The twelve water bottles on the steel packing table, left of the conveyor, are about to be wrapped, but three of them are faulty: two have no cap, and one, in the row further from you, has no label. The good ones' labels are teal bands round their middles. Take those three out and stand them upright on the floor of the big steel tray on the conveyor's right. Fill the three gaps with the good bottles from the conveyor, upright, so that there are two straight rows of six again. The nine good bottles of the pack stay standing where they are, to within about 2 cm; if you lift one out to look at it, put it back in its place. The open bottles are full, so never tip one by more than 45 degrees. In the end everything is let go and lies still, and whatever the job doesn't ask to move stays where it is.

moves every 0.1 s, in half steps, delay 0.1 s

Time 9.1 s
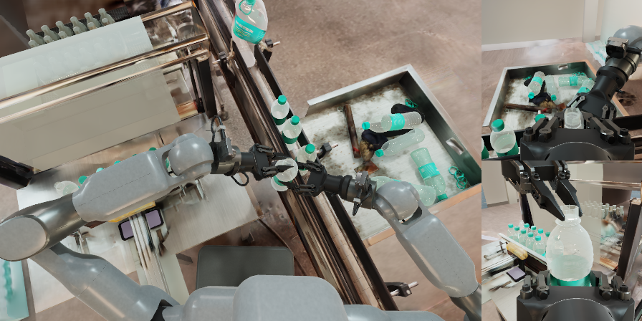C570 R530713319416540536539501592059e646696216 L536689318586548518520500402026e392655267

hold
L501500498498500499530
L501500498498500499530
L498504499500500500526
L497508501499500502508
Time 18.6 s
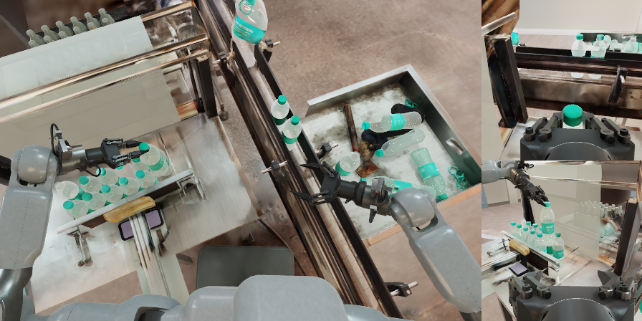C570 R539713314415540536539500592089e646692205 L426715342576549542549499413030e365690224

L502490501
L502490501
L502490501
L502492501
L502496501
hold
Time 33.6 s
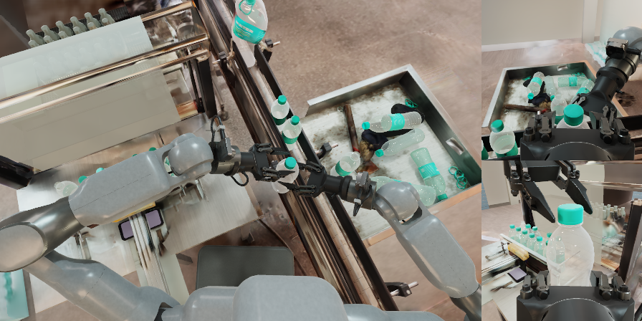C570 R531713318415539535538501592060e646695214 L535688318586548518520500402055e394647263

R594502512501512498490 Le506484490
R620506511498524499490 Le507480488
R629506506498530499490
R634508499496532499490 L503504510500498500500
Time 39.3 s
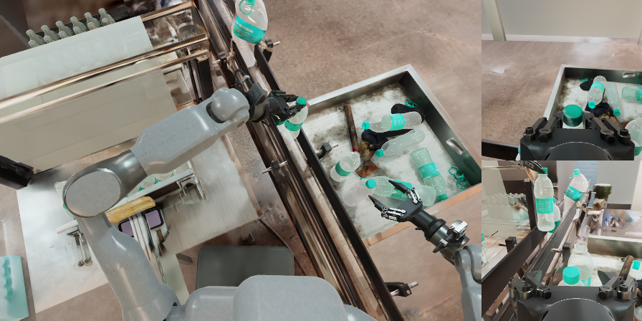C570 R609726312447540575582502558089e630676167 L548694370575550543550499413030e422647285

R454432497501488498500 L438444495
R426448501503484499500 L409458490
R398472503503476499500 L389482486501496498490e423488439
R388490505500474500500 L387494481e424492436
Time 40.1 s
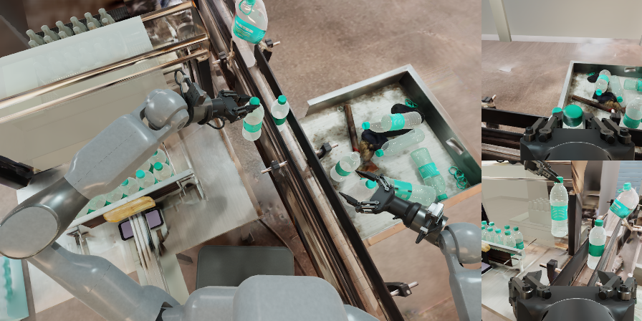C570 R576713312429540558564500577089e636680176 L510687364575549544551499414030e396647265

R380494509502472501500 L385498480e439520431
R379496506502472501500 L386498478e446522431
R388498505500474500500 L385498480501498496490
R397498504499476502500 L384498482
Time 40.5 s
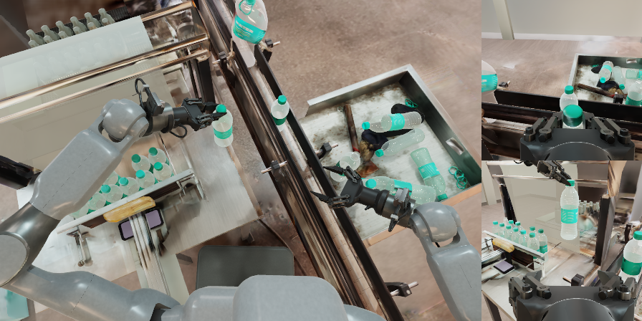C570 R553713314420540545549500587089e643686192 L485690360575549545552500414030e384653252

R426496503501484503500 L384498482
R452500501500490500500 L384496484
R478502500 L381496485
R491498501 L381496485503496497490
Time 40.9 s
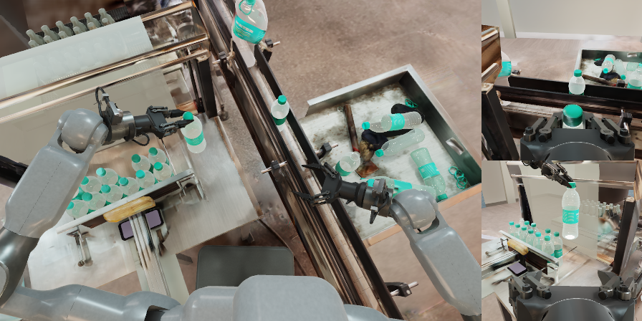C570 R540713314416540536540500592089e646691204 L461692355575549544552499414030e375662240

L381496485503496497490e477536450
L382496483e481532456
L379496484503494499490
L379496486503490497490
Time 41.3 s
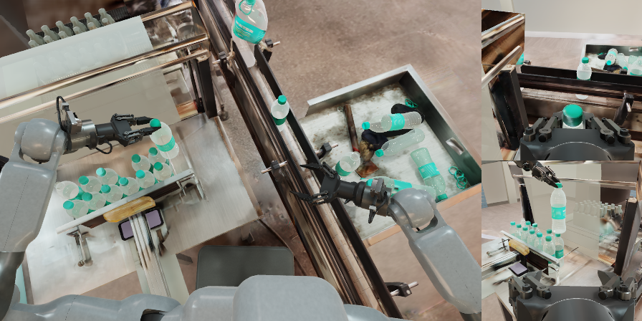C570 R539713314416540536539500592089e646691205 L437695351574549546553499415030e369671231

L381496485503486497490
L381498485503482497490
L384498484503478497490
L384500482503476497490
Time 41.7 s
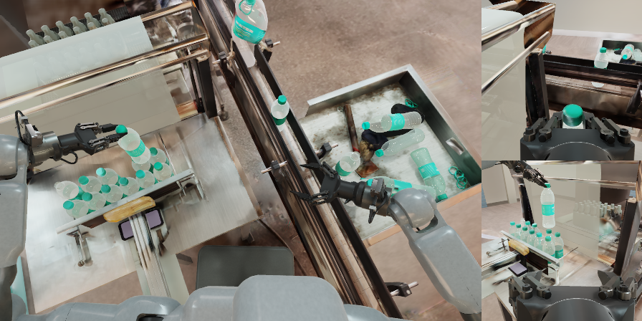C570 R539713314416540536539500592089e646691205 L411697347568550554562499422030e366684223

L399514484503480497490
L411528486503482497490
L444544491503490497490
L472550495506496496490
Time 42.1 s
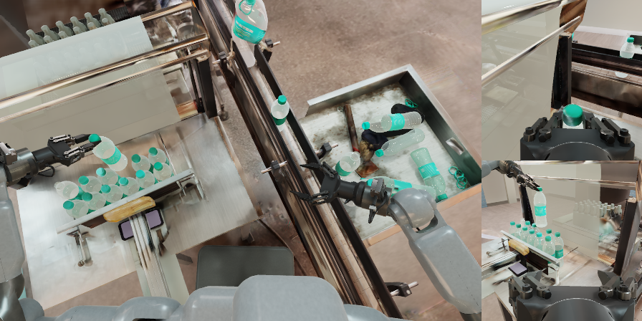C570 R539713314416540536539500592089e646691205 L390705344559550563573499432030e366702219

L493540497
L503526499e503510488
L504502500e499492491
L503494499
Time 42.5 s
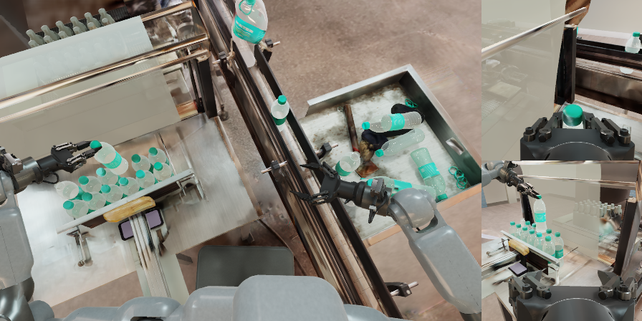C570 R539713314416540536539500592089e646691205 L388715344559548565574499433030e367710217

L504488501
L504488501
L504488500
L504490500
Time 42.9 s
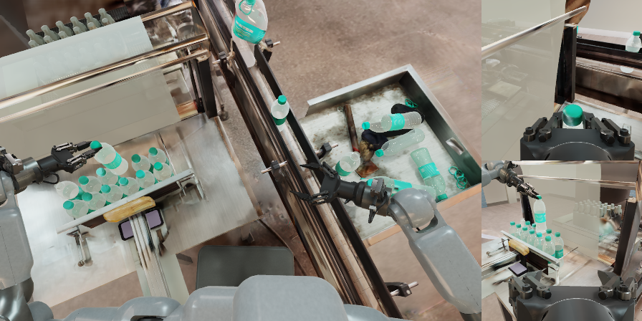C570 R539713314416540536539500592089e646691205 L388715344559548565574499433030e367709217

L502490501
L502494501
hold
hold
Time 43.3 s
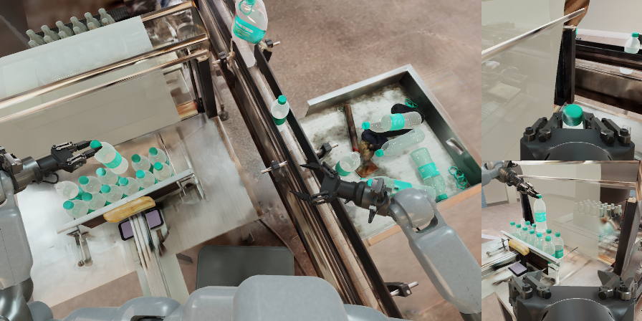C570 R539713314416540536539500592089e646691205 L388713344559548565574500432030e367709217

hold
L500508500
L500518500
L500544500
L501564498
L503576499e503512482
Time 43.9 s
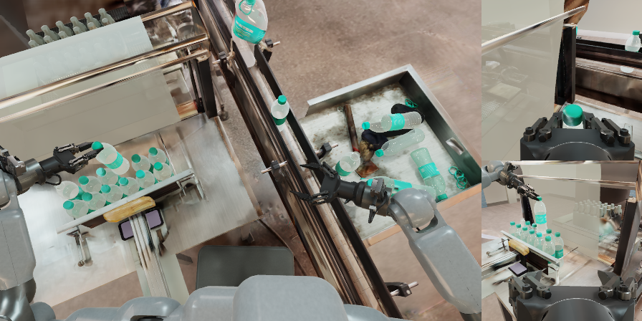C570 R539713314416540536539500592089e646691205 L388718344560547565574500432030e367711216

L503576499e501504481
L501576498
L501576498
L503578497
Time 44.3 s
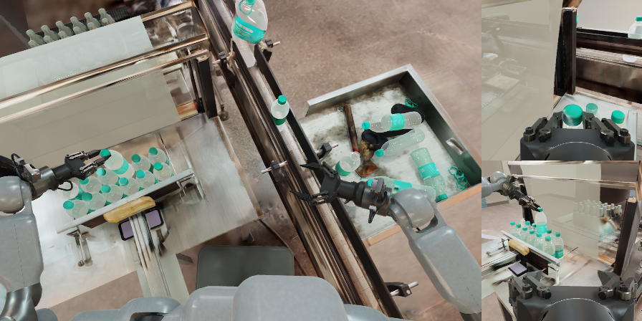C570 R539713314416540536539500592089e646691205 L388733344559547565574500432030e368714213

L501578498
L501576498
L499576497
L501562498e499496497
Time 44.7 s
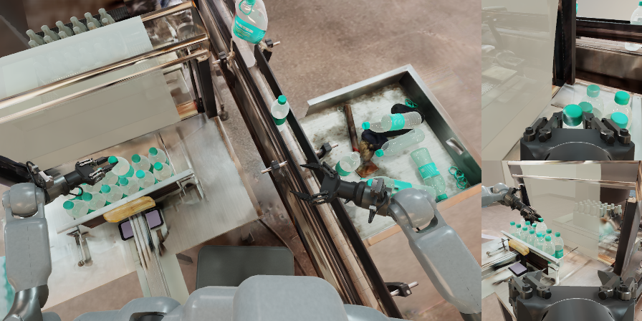C570 R539713314416540536539500592089e646691205 L388748344559548565574500432030e369717211

L500548500e498494499
L501534498
L499528497
L500512500
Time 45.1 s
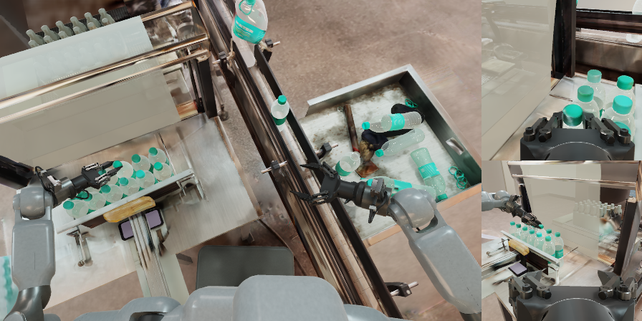C570 R539713314416540536539500592089e646691205 L389757344560548565574500432030e369718211

L500506500
hold
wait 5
L500500500500500500520
L500500500500500500520
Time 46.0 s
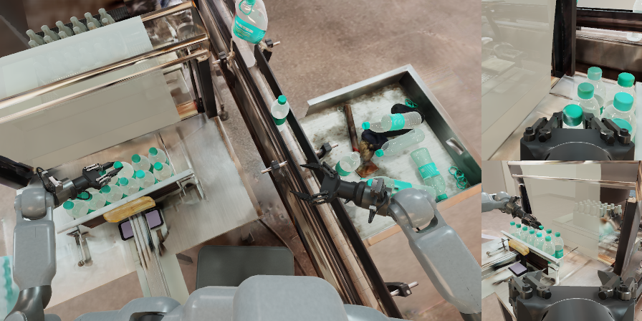C570 R539713314416540536539500592089e646691205 L388758344559548565574500432030e369718211

L500500500500500500517
L499506497497500501505
L499506497
L499506497
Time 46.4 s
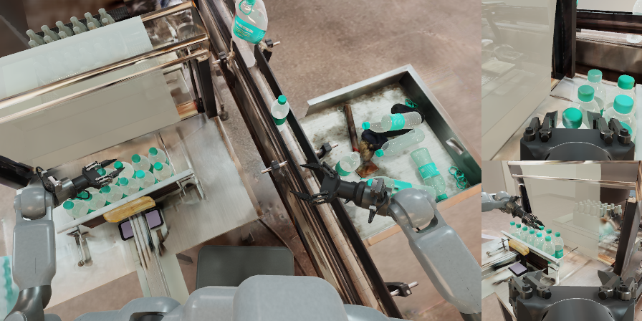C570 R539713314416540536539500592089e646691205 L389757344560547565574500432048e369718211

L499506497
L499490497
L500476500
L494452500502498501506
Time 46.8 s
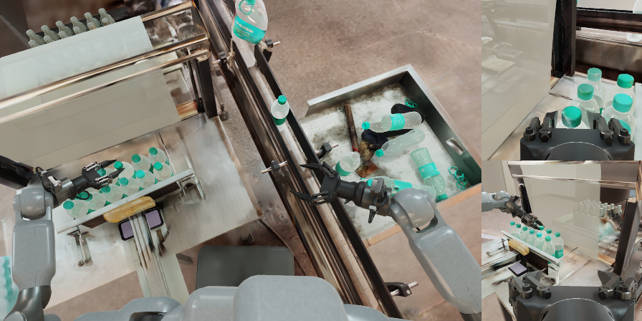C570 R539713314416540536539500592089e646691205 L388757344559548564574499433049e369718211

L487442495500498500506
L456456480503490499505
L427478467502484501500
L408496455501480498500
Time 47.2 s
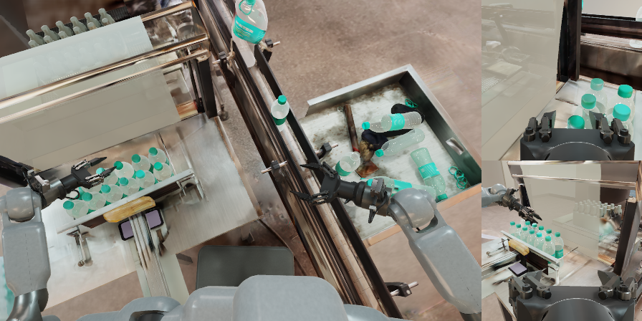C570 R539713314416540536539500592089e646691205 L382748341556548567577500436055e370719208

L398498453501478498500
L393506451501476498500
L393506451500476500500
L393506451500476500500e508502464
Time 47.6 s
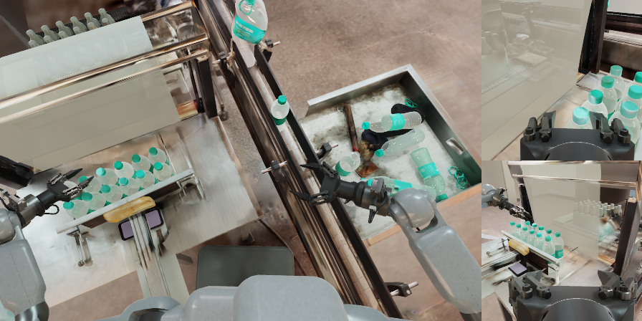C570 R539713314416540536539500592089e646691205 L362749331545548575586500448055e373726201

L393506449503476499500e507494466
L399508451500476500500
L404510454500478500500
L433502469500486500500
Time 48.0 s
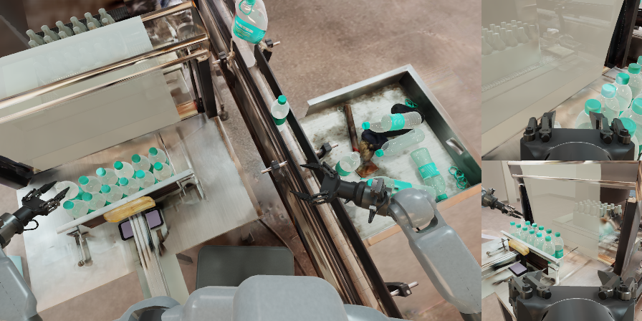C570 R539713314416540536539500592089e646691205 L341751321533548581593500463055e374726195

L457504479501490498500
L480500492
L493500497e498492495
Le498490495
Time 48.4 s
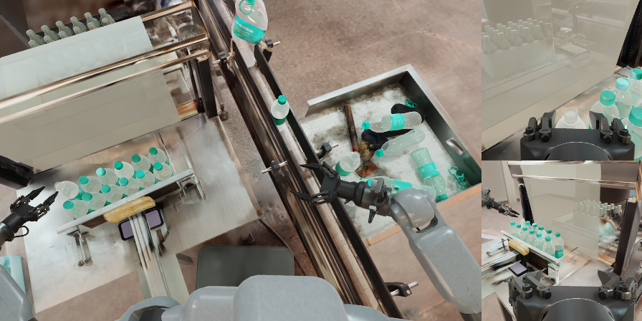C570 R539713314416540536539500592089e646691205 L334751318528548583595499468055e375726194

hold
hold
hold
hold
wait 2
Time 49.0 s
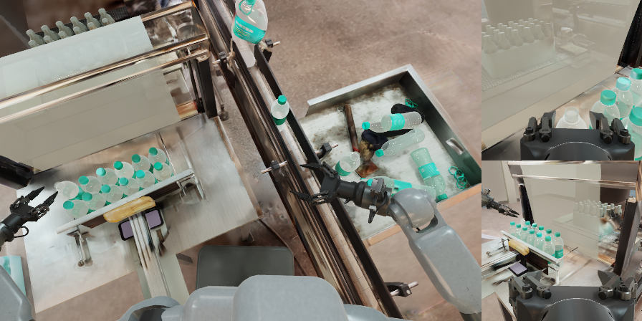C570 R539713314416540536539500592089e646691205 L334751318528548583595500469055e375725194

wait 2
L502508505
L506516513
L509528525498500499493
L512536535498500499493
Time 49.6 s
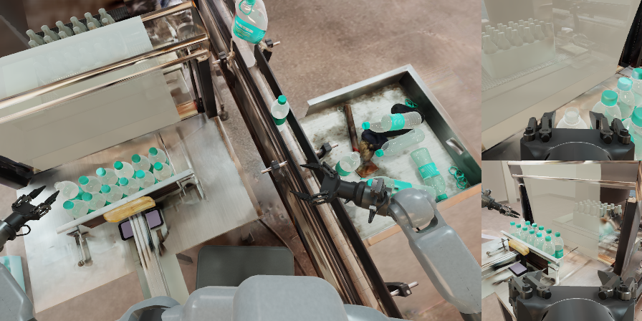C570 R539713314416540536539500592089e646691205 L334753320528548584595500469054e374725194

L510532528500500500493
L508526518
L503514508498500499460
L500508500498500499460
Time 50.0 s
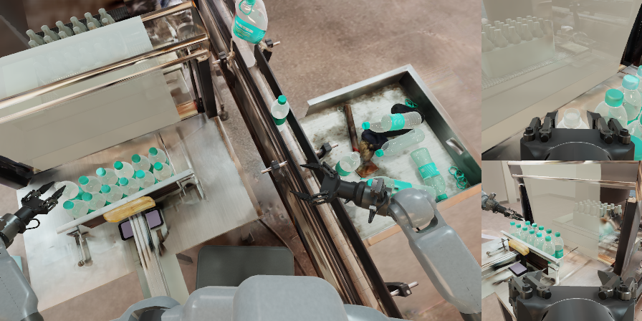C570 R539713314416540536539500592089e646691205 L336758325528548584595500469041e374725197

L498502499500500500465
L498504499500500500475
L498504499500500500475
L498504499500500500475
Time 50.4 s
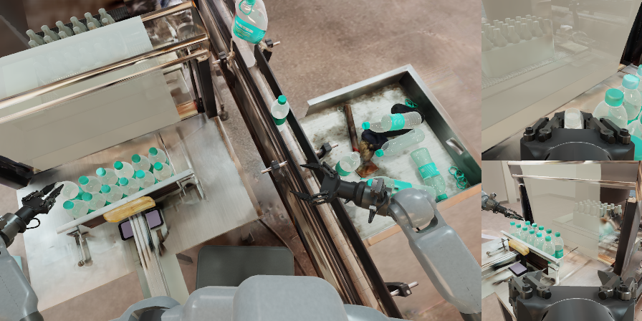C570 R539713314416540536539500592089e646691205 L336758325528548583595500468026e374725197

hold
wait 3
L500490500
L500478500
L500442500
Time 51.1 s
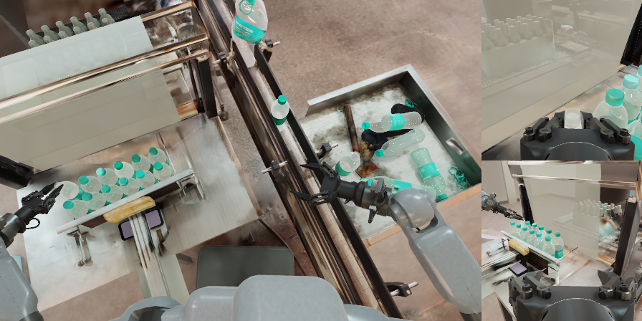C570 R539713314416540536539500592089e646691205 L336758325527548583595500469026e373725197

L502406505
L504372512506502500490
L507366509
L506366507
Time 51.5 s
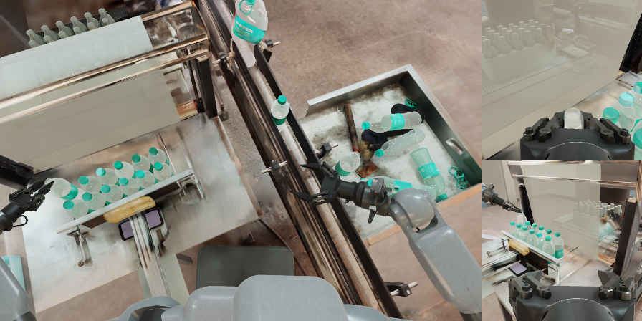C570 R539713314416540536539500592089e646691205 L335743324527549583595498469026e372721198

L506366507e483452515
L506366507e483446517
L507368505
L512384503
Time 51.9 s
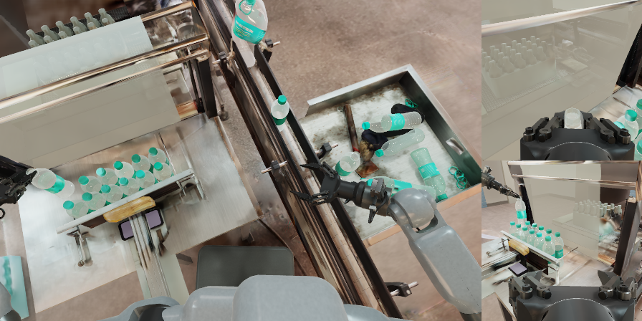C570 R539713314416540536539500592089e646691205 L336719325527549583595499469026e369713201

L521396502504504500490
L562416501504512501490
L596428502504518501490
L628450497504526501490e500484485
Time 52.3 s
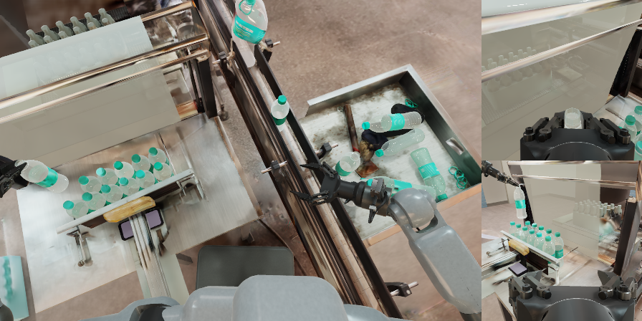C570 R539713314416540536539500592089e646691205 L343702325531549581594499465026e367709205

L639464497504532501490e500480478
L647480494502536501490
L649482494502536501490
L652484491502538501490
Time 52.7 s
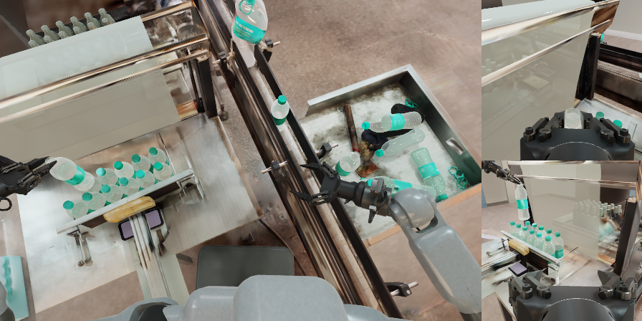C570 R539713314416540536539500592089e646691205 L370697324547548574584499446026e367706203

L652484491502538501490
L652484491503540499490e494474515
L650484491503542499490e493468523
L646488491502540501490
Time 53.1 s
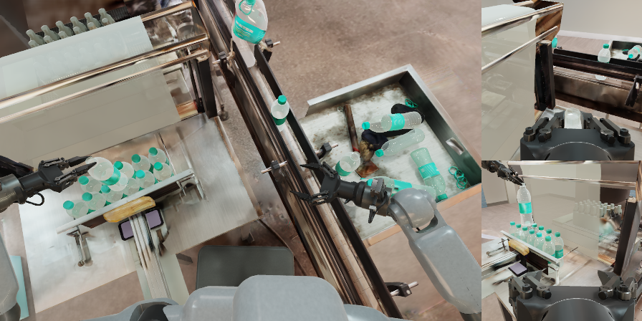C570 R539713314416540536539500592089e646691205 L400696323566548558567499426026e367703206

L647486492502538501490
L648486490502538501490
L649488488502540501490
L647488487500538500490
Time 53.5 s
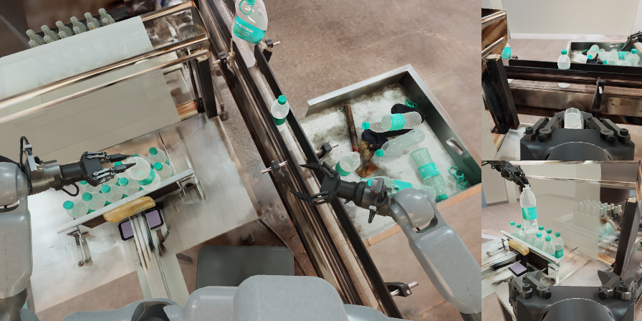C570 R539713314416540536539500592089e646691205 L429694322578548539545500411026e365698215

L645488487500536500490
L643488486501528498490
L643488488501522498490
L643490486500514500490
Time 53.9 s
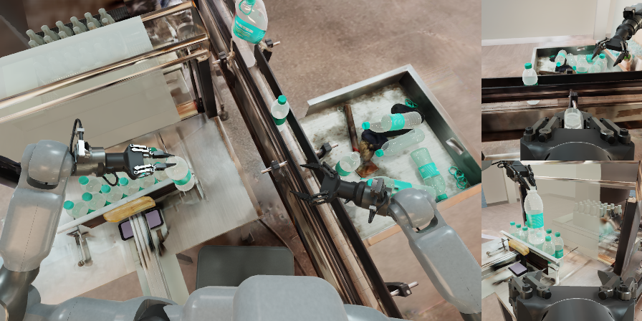C570 R539713314416540536539500592089e646691205 L458693321585548522525499403026e366692230

L646488485502508501490
L646486480502506501490
L646486480
L642488483
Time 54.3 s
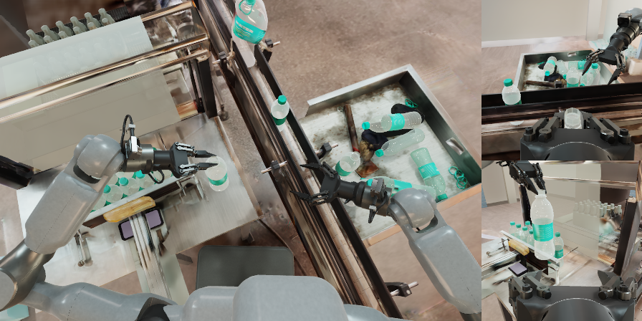C570 R539713314416540536539500592089e646691205 L488691321586548519522499402026e370685245

L640490484
L638490482
L638488484
L620486485e561428558
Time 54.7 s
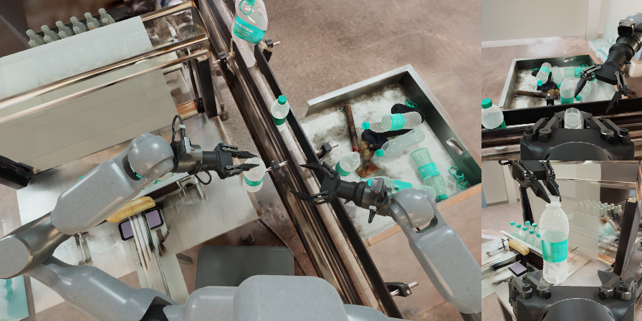C570 R539713314416540536539500592089e646691205 L516691320585549519522499402026e379674261

L602484487e557422540
L562486496
L540488497
L520486499e512474498
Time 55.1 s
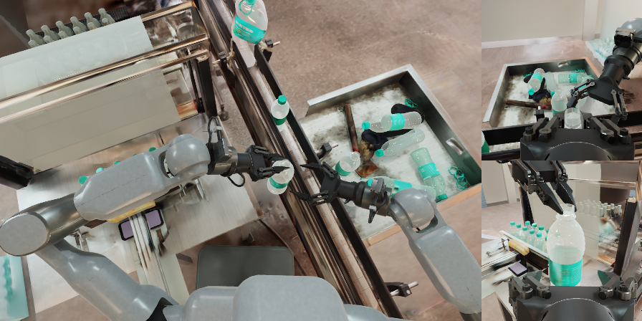C570 R539713314416540536539500592089e646691205 L534691318585549518521499402026e390663270

L508486497e504478491
L501488498
L503488497
L504486495
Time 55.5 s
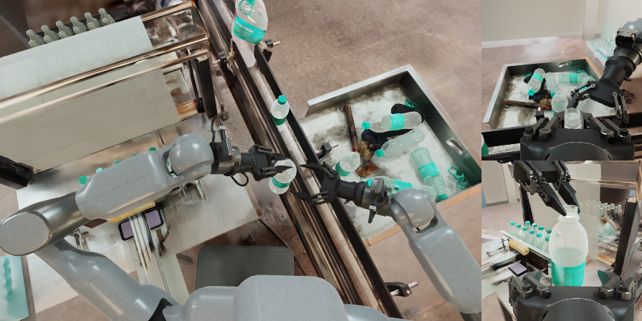C570 R539713314416540536539500592089e646691205 L535691318585549518521499402026e391660270

L504486495
L503488497
L501492498
L500496500
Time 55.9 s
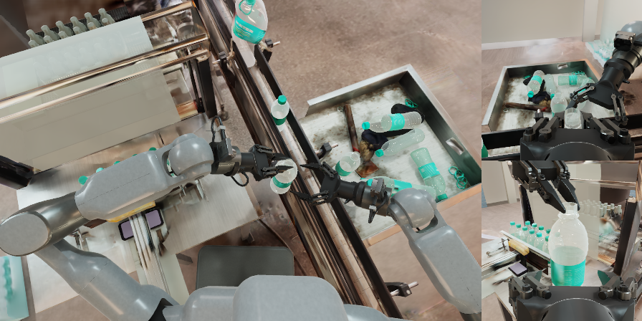C570 R539713314416540536539500592089e646691205 L535689318586549518520500402026e391660270

hold
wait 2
R492500503
R483500506
R465498512500498500495
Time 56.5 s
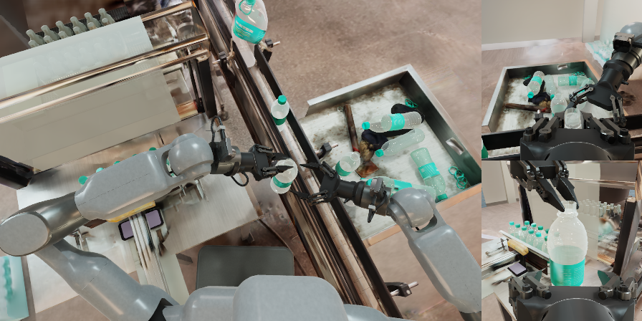C570 R539713315416540536540500592089e646692207 L535689318586548518520500402026e391660270

R451498515500498500495
R455496510501498503494
R464496503
R482498502500498500460
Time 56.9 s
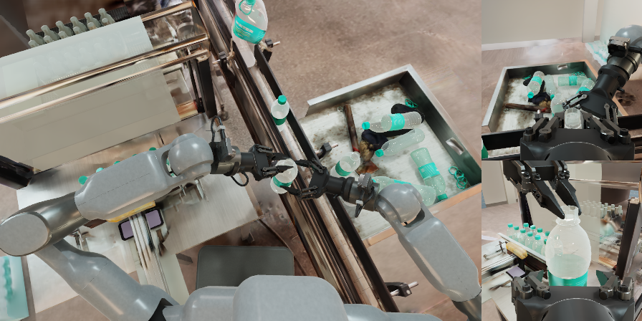C570 R531713318416540536540501592084e646695214 L535689318586548518520500402026e391660270

R492498499500498500460
R498496499502500501460
R500498500502500501460
R500498500500500500460
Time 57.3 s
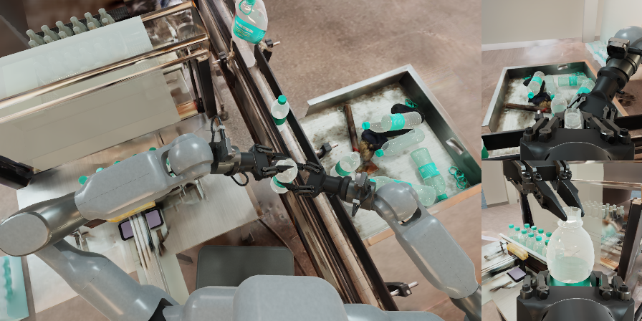C570 R530713318416540536539501592060e646696216 L535689318586548518520500402026e391660270

R500500500500500500460
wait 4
L501502498500500500531
L501502498500500500531
L500504500500500500526
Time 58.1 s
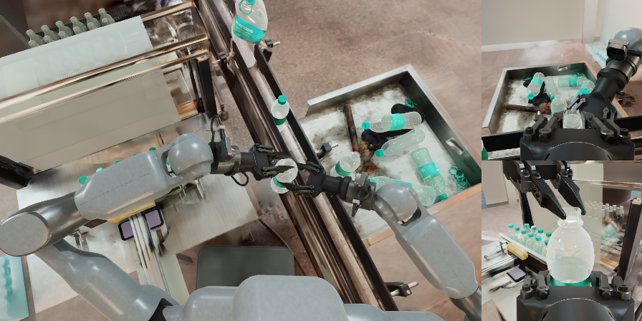C570 R530714318416540536539501592060e646696216 L536688318586548518520500402038e391660270

L498506499499500502508
L498506499
L500504500
hold
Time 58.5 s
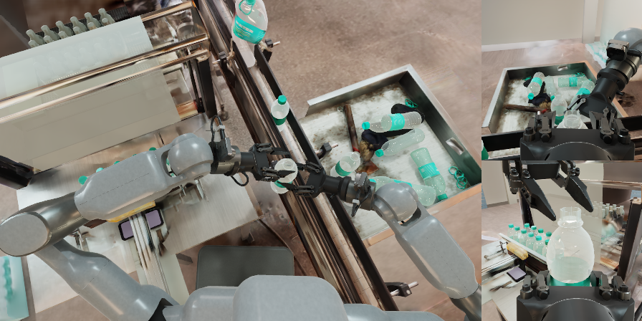C570 R530714318416540536539501592060e646695215 L536688318586548518520500402055e391660270

hold
R514498503
R528498507
R563500499501506498490 Le504472484
R588502485500510500490 Le506462481
R605506462498518499490
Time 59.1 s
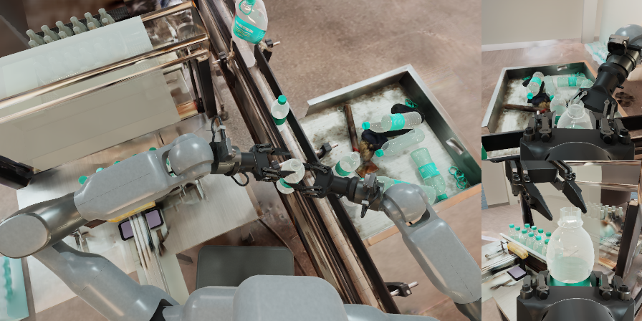C570 R537712317415539536539500592060e646693208 L536689318586548517520500402055e391658269

R610508445499522497490
R609508431499524497490 L499504513501498498500e508470486
R610506434498524499490 L498508527501496498500e512464485
R615504442498526499490 L494524558499490502500
